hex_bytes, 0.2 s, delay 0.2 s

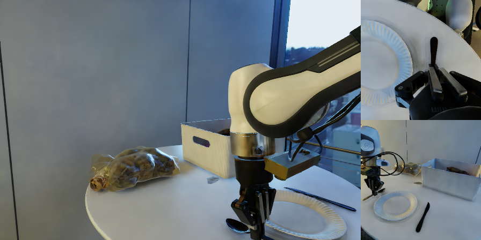R 170 304 430, 10 99 -11, -77 1 -63, 9. Camera 327, 0 15 99, 100 -3 0

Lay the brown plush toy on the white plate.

8008008008148017F0A8A
